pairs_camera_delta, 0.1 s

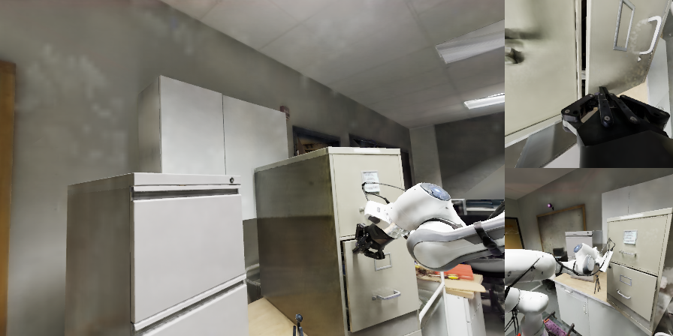R 367 289 861, -30 67 68, 27 74 -61, 0. Camera 620, -5 -99 10

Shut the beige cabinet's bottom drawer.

position x=-8 y=-4 z=+32 rotation rx=+0.8 ry=+1.0 rz=-0.1
